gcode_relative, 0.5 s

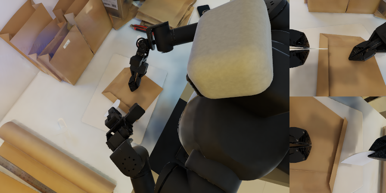R 361 -30 16, -12 71 -69, 98 18 1, 0. L 357 121 97, 49 -38 -78, -83 6 -55, 2. Camera 137 197 949, 15 -24 -96, -84 -54 0

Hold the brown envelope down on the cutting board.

T1 G91 G1 X-0.5 Y0.7 Z0.0
T2 G91 G1 X82.1 Y-49.2 Z-11.6 A-0.5 B13.6 C-2.1 S0.0
